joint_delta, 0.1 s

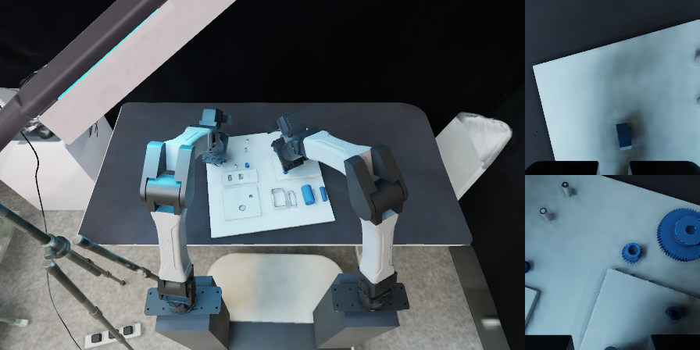R joints 26 114 80 -26 0 0, 400 -49 47, 45 23 -86, 45 -89 0, 14. L joints -9 118 81 -26 0 0, 440 180 20, 45 -7 -89, -15 -99 0, 0. Camera -194 41 917, 55 -1 -84, -2 -100 0

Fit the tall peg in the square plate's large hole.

R500460510483502499486 L496504484504497497500
